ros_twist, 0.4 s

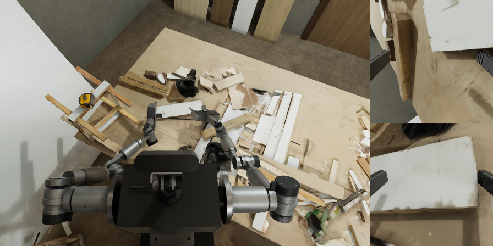R 691 -138 36, 76 33 -56, 20 -94 -28, 92. L 667 143 54, 79 -4 -61, -61 7 -79, 91. Camera -144 -38 1314, 49 -1 -87, -1 -100 1

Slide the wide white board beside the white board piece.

right_twist: {linear: {x: 0.001, y: -0.023, z: 0.000}, angular: {x: 0.00, y: 0.03, z: -0.03}}
right_gripper: {position: 0.092}
left_twist: {linear: {x: -0.168, y: -0.089, z: -0.008}, angular: {x: 0.00, y: 0.20, z: -0.22}}
left_gripper: {position: 0.092}
